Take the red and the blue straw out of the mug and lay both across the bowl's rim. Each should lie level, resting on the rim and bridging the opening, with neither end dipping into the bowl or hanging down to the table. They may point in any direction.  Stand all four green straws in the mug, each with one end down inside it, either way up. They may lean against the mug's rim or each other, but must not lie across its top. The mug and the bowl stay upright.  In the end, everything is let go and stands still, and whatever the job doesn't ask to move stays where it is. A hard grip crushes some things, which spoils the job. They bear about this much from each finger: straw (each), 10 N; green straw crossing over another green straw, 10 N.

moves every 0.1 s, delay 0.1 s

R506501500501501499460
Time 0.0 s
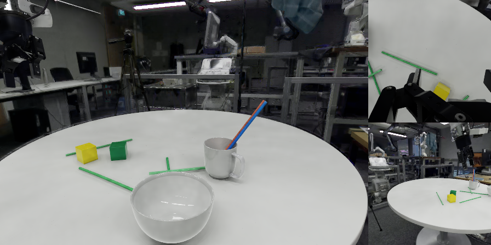C516 R398510383516593468406525524087e386406291

R512502500502503499460
R526504500504507497460
R539506500507510496461
R557508498510513494469
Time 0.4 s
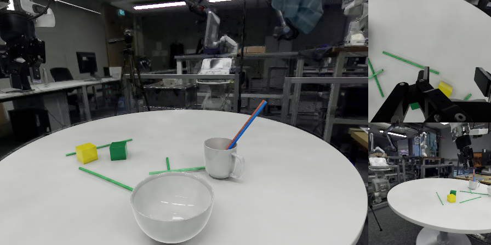C516 R400510384516594469407525527062e387406291

R568509496511516493479
R576508493513518492488
R579507492514519491500
R579507491514519491500
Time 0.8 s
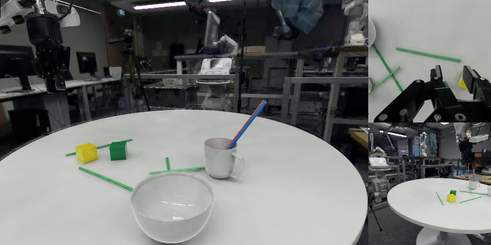C516 R420513385516596476414526544036e389406290

R577507491514519491500
R576507491514519491500
R576507492513519491500
R577507493513519491500
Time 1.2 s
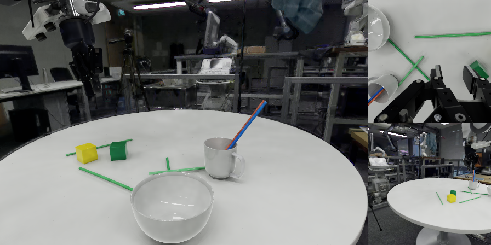C516 R445515384520597485426525563036e391406290

R577509495513519491500
R577511496512519492500
R578513497512519492500
R579513499512519493500
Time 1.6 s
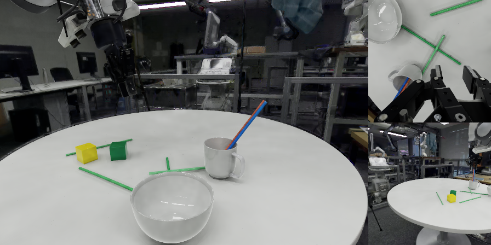C516 R468517382527596494442521579036e396406291

R580512501512518493500
R582511503511518493500
R583512503511517493500
R583514504510517493500
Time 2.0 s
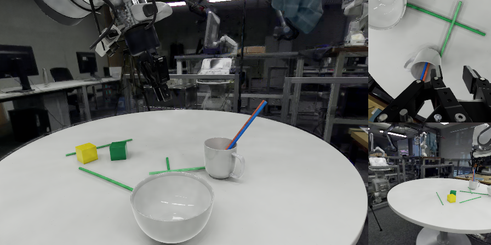C516 R491520380532595500459514590036e404408296

R584515504510516493500
R583517504509515493500
R583519505509514494500
R574519505507512495500
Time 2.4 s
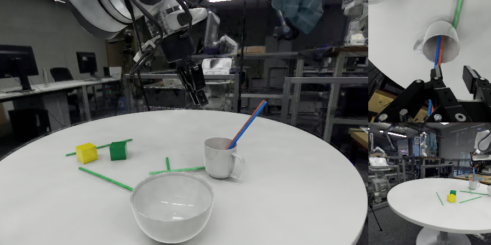C516 R514523380539592505475506597036e415412303

R566519505506510496500
R550517506504507497500
R538514506503505498500
R523509506502503498500
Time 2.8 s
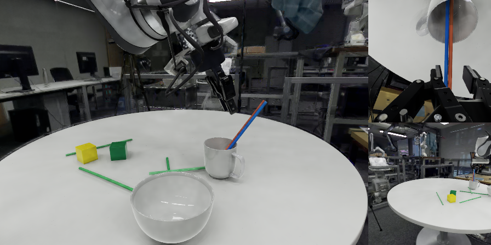C516 R532529380543590505484502599036e424418309

R514504505
R508501503
R505500501
R504500500
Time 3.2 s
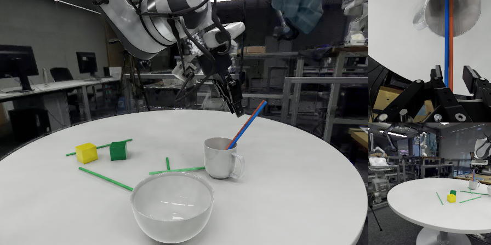C516 R535530381543590506485501599036e427421311

R503501500
R503501500
R502501500
hold
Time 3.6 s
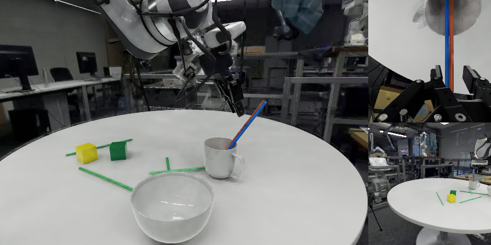C516 R536530381544590506486500599036e427421311

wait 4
R501504501
R503508501
R508516502
R511520503
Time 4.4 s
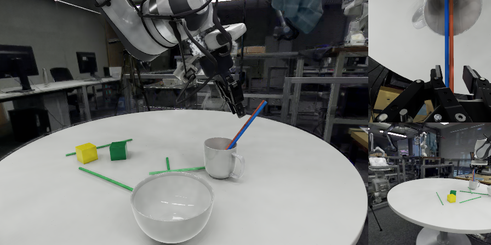C516 R536531381544590506486500599036e428422312

R510519503
R510518503
R509515503
R509512503
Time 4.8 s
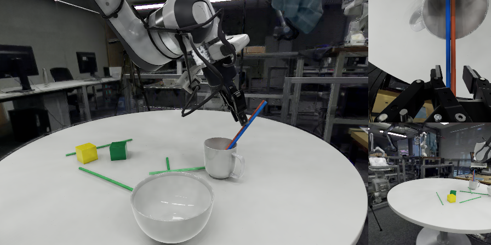C516 R539537382544590506486500599036e431425314

R508510502
R507509502
R506509501
R506509501
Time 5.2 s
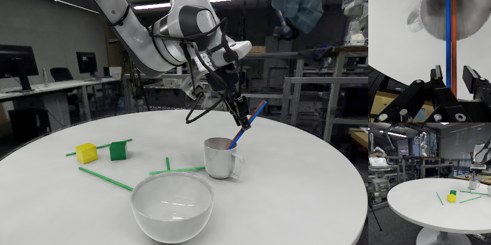C516 R541540383544590506486500599036e433427316

R506508501
R505506501
R504503500
R502501500
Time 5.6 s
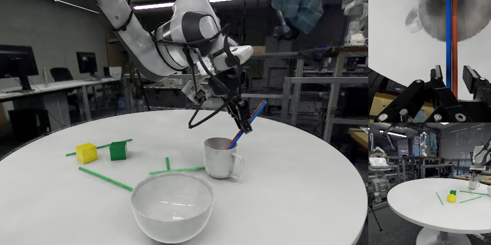C516 R542542383544590506486500599036e434429317

hold
hold
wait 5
R501500499500499501480
R500500499500499501480
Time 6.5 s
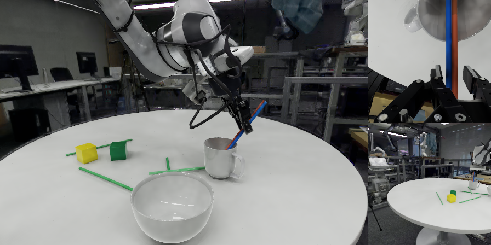C516 R542543383544590506486500599034e435429317

R500500500500499501483
R499500501500499500492
R499500502
hold
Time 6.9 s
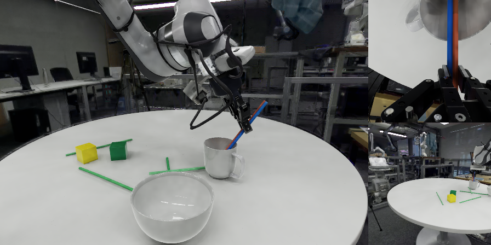C516 R542542383544590506486500599016e435429316

hold
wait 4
R501496500500499501500
R503492501500499502500
R508481503500498504500
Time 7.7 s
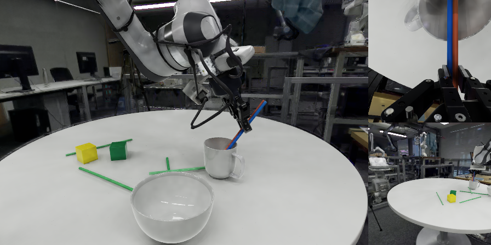C516 R542542383544590507485500599016e435429316

R512472504499497506500
R517460505498496509500
R519450506497495511500
R511450500495494515500
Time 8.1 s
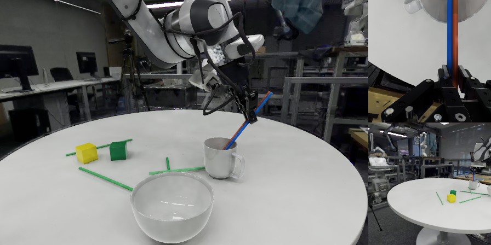C516 R547535385540591508481500598016e437429314

R503454494494492518500
R481474477492491523500
R463491463491489526500
R448508452490489527500
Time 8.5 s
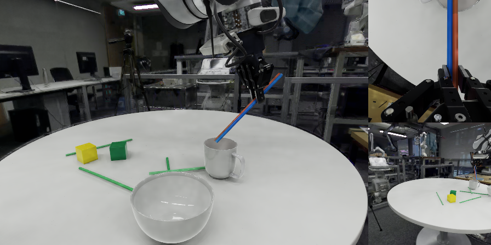C516 R548523381524597504473503596016e439429310

R439515446490489527500
R434518444491490526500
R429520442491491525500
R427521441492491523500
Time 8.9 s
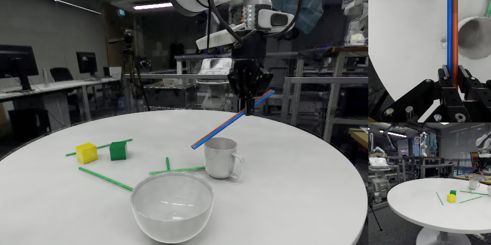C516 R535528366499600494461505592016e440427306

R426522440492492522500
R426525441492492521500
R427528441492493520500
R435530449494494518500
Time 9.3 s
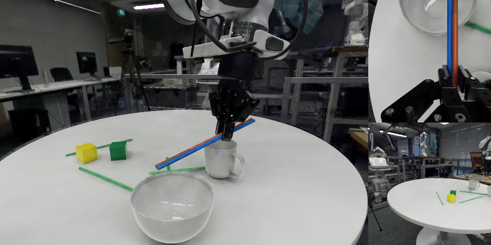C516 R518538350479596484451504587016e438425303

R442532455495495515500
R456527466496497511500
R467523475497498508500
R479517485498499505500
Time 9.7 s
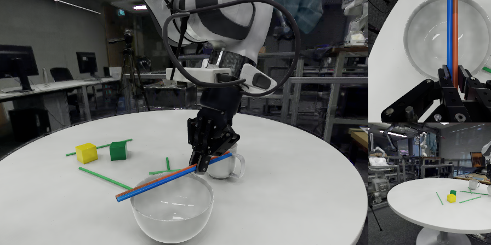C516 R504549338466591477446501584016e438424301

R487514490
R493511493
R496508495
R497504495
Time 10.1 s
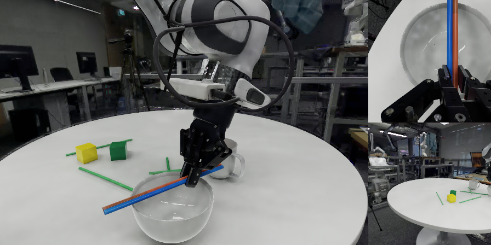C516 R500553336463590476445500584016e439425301

R498502496
R498500496
R498500495
R498500495
R498500495
R498500496
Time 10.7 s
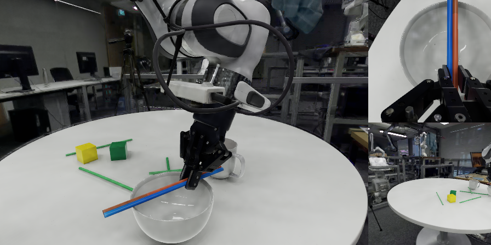C516 R500554336463590476445500584016e440425301

R497499498
R497498499
R498497500
R498496501
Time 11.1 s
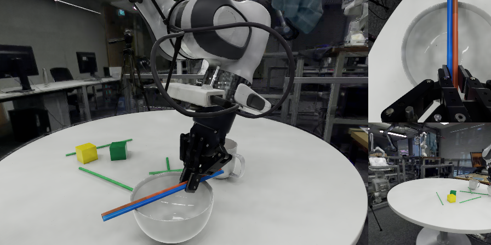C516 R500555335463590476446500584016e440425301

R499496501
R499497501
hold
hold
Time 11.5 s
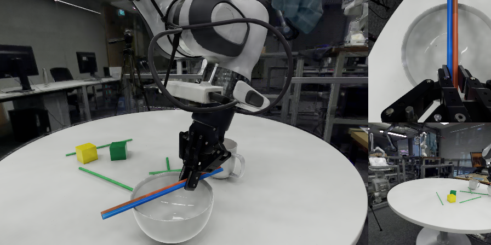C516 R500554335464590476445500584016e439425301

hold
hold
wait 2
R500501501500501500518
R500501501500501500518
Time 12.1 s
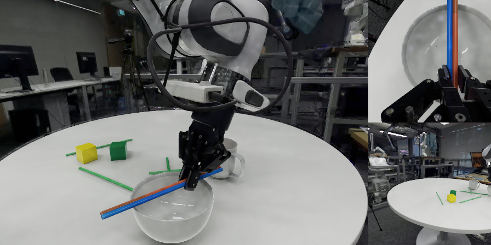C516 R500554335464590476445500584017e439424301

R500501501500501500515
R500501501500501500507
hold
hold
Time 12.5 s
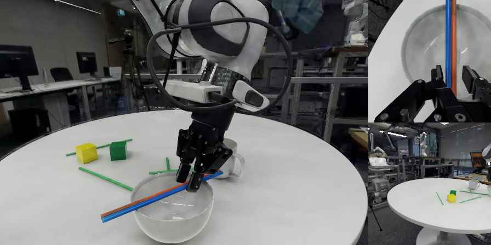C516 R499554335463590476446500584034e438424301

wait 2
R501495501500501499500
R501490503501501497500
R501481511503503492500
R500472519505505488500
R495472534507508481500
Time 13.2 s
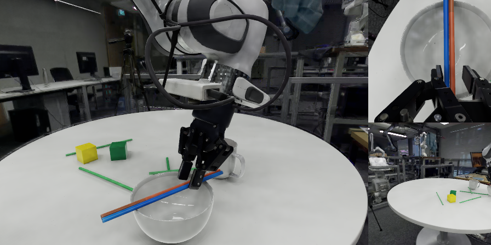C516 R501552337466592478448501585034e437423301

R489475546509511477500
R483488557510512474500
R479500561511512474500
R478513562511512475500
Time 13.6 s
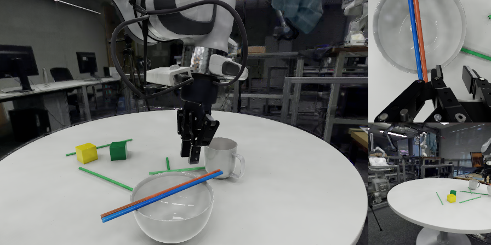C516 R501547352487599490458503591034e428417301

R480522560510511476500
R485531556509510478500
R488537553508509481500
R495542543506507485500
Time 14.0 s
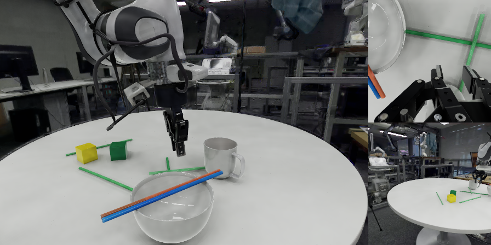C516 R495553372512599502471502596034e423417306

R500545535504505489500
R505540522502503493500
R508533514501501495500
R511520509500500497500
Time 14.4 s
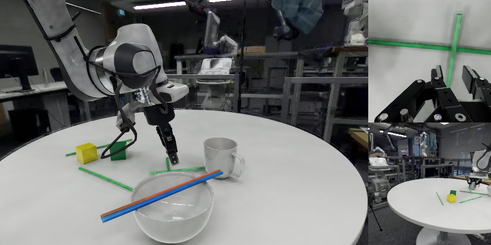C516 R492565381523597506477499597034e425422315

R511511507
R509505506
R508502506
R506502505
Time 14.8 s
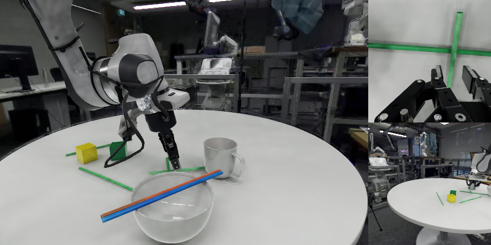C516 R493568382524597507478498598034e426424318

R505503504
R504504503
R503504502
R502503501
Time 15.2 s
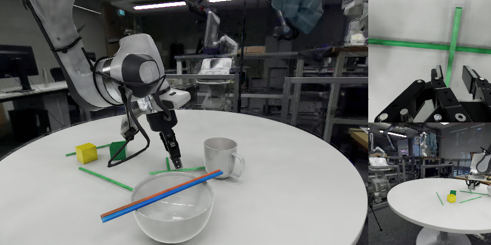C516 R494568383525597507477499597034e427425318

hold
hold
R499499499
R499498498
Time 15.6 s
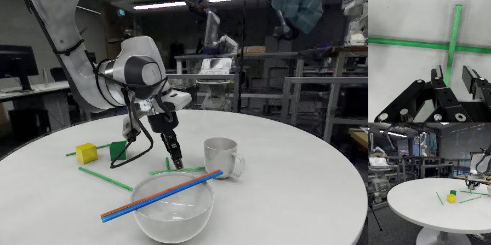C516 R495569383525597507477499597034e428426319

R499498498
R499498498
R499498498
R499498499
R499498499
R499498499
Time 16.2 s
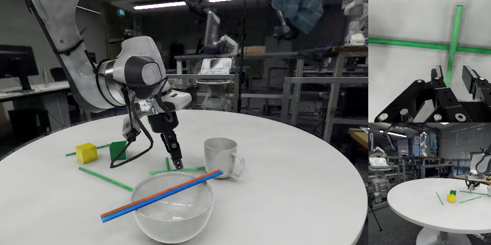C516 R495569383525597506477500597034e427426319

R499498499
R499498499
R499498499
R499498499
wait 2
R498501499
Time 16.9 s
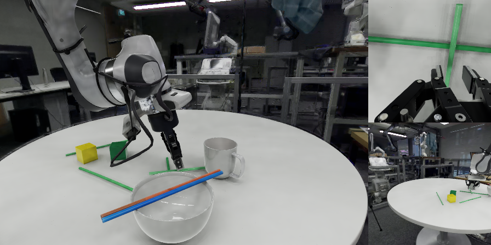C516 R495568383525597506477500597034e427425319

R498501499
R498501499
R499503499
R500505499
R501509500
R503512501
R503512501
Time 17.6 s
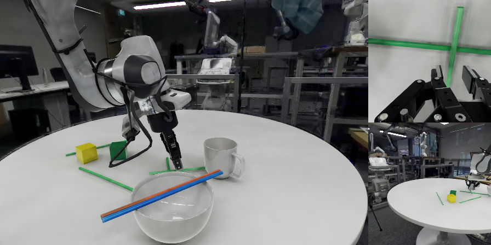C516 R495569382525597505477500597034e427425319

R504514502
R505515504
R506516505
R507514506
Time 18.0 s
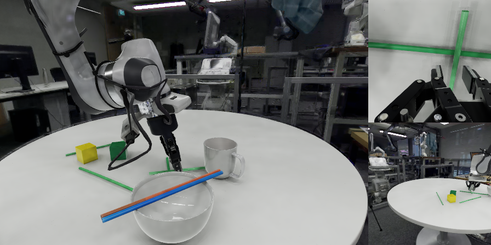C516 R494571381524597504477501597034e428426320

R508514508
R509514509503500499500
R509512510503500498500
R509510510503499498500
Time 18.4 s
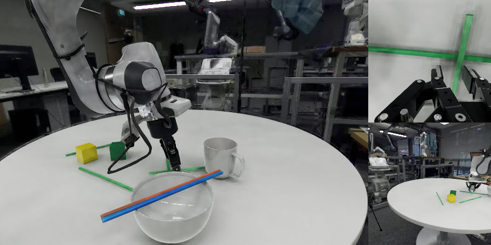C516 R494573380524597504478502598034e428427320

R508509510503499498500
R508508510503499499500
R508507510
R508507510
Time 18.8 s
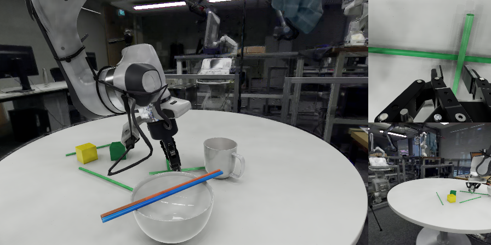C516 R494573381524597504478502598034e428428321

R507507508
R505506505
R503504502
R501503500
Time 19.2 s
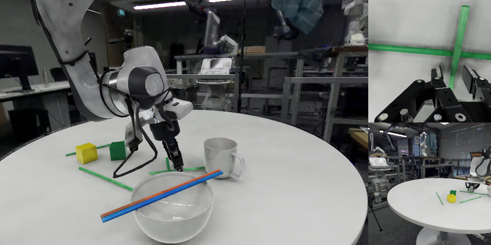C516 R496574383525597506477500597034e429429322

R500503499
R500503499
R499503499
R499503499499500500474
R499503498499500500474
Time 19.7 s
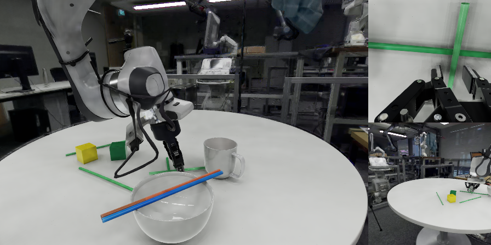C516 R496574383525597506477499597033e430429322

R499504499499500500477
R497501498499500501486
R496501499500500501495
R495501500
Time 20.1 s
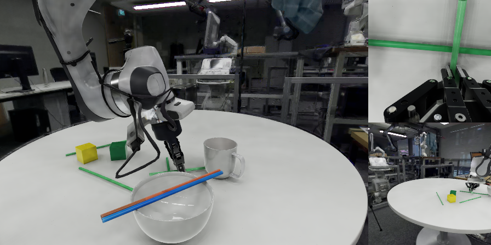C516 R497574383526596506478500597008e430429322

R495501500
R495501500
R495501500
R495501500
R495501499
R495501499
R494496502499498501500
R493490504498496502500
R494478507494489503500
R496466508491484505500
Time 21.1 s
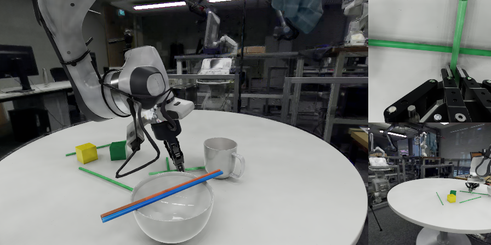C516 R497574384525597507476500597008e430429322

R503451505486476506500
R507439502483471507500
R509433496481467508500
R510433493479464509500
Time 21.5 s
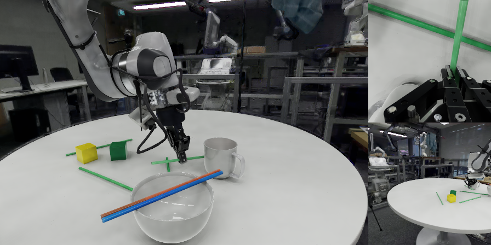C516 R499563387519598498450511586008e431427317

R510436490479463510500
R511439488478463510500
R513441487478463510500
R515442485478463510500
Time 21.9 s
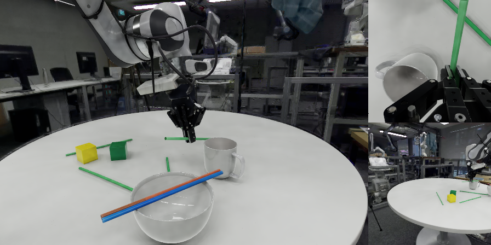C516 R505547384515597483422522558008e430424314

R518442483478463510500
R521443482478463509500
R524445480477464509500
R525447480477464509500
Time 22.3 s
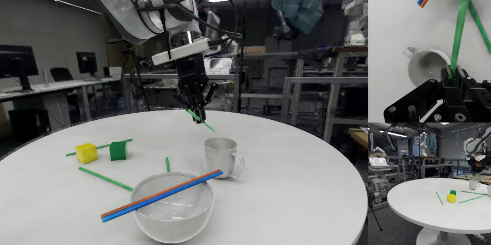C516 R512534379516594470407525526008e430424314

R527450479476464510500
R528452479476464510500
R530455478476465509500
R531458477476466509500
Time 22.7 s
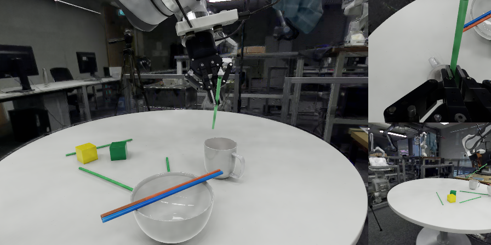C516 R522521372524586456403519485008e432426315

R529467478478470508500
R527474479480474508500
R520485483485481506500
R514492486488486505500
